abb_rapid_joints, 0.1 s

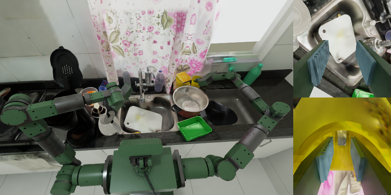R joints 25 38 -28 -65 134 50 141, 678 -480 332, 57 45 -69, -62 79 0, 24. L joints -75 84 29 -102 -144 65 -121, 393 101 447, 37 -6 -93, 71 -62 32, 38. Camera -118 -23 1122, 63 -2 -78, -5 -100 -2
T_ROB_R: MoveAbsJ [25.1,38.4,-28.0,-64.8,134.1,50.4,141.3], vmax, fine, tool0;
T_ROB_R: g_MoveTo 24.2;
T_ROB_L: MoveAbsJ [-75.0,83.7,28.9,-101.9,-144.1,65.0,-121.0], vmax, fine, tool0;
T_ROB_L: g_MoveTo 37.6;

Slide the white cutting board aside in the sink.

T_ROB_R: g_MoveTo 29.3;
T_ROB_L: g_MoveTo 38.4;
